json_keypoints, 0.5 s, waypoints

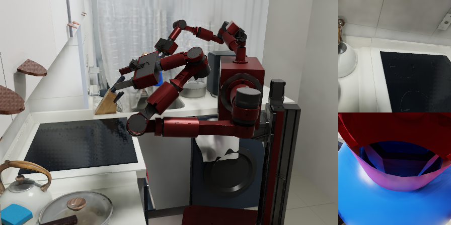R 485 -474 348, 52 44 -74, 68 -73 5, 56. L 455 391 441, 94 -2 -34, 10 -94 33, 92. Camera 117 1487 723, 14 -93 -34, -99 -14 0
{"right": {"points": [423.1, -526.5, 436.7, 459.1, -446.4, 346.7, 510.9, -501.4, 350.2]}, "left": {"points": [342.4, 393.2, 481.9, 460.8, 338.4, 459.7, 449.9, 443.5, 423.3]}}

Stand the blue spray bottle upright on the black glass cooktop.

{"right": {"points": [564.2, -395.3, 354.8, 606.5, -323.4, 266.8, 631.3, -347.9, 265.6]}, "left": {"points": [342.4, 393.3, 482.1, 460.8, 338.4, 459.7, 449.9, 443.5, 423.3]}}
